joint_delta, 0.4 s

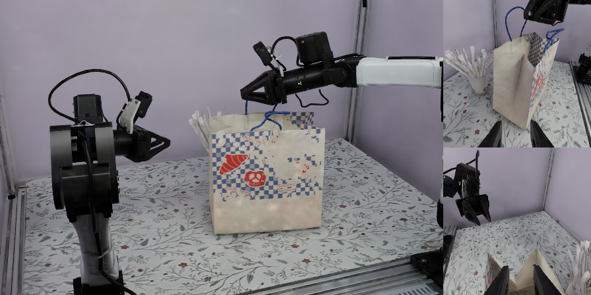R joints 40 97 89 -9 -31 -8, 335 -3 351, 31 92 -25, 95 -32 -1, 24. L joints -5 70 49 -8 65 21, 293 218 271, 29 -93 -21, -95 -31 8, 28. Camera -772 430 721, 87 -29 -40, -32 -95 0

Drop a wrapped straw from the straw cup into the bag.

R478483595329498471501 L500500500500500500499
